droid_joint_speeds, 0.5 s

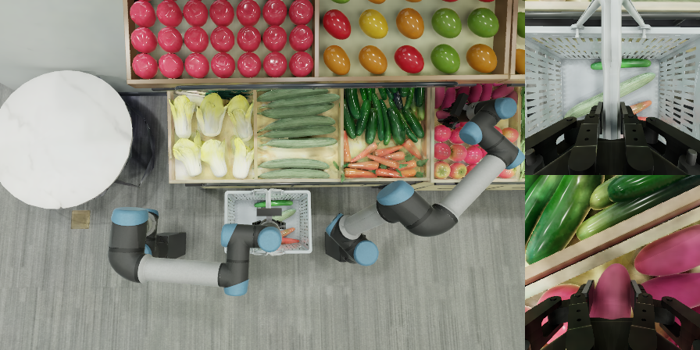R joints -226 -66 65 -90 -73 -112, 612 -864 336, 23 18 -96, 90 -41 14, 39. L joints -273 -76 67 -81 -80 -93, 145 -74 395, 18 0 -98, 0 -100 0, 17. Camera 162 -51 1651, 14 0 -99, 0 -100 0

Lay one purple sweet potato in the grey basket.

[-0.10, -0.21, 0.14, -0.07, 0.07, -0.03, 1.00, 0.00, 0.00, 0.00, 0.00, 0.00, 0.00, 1.00]
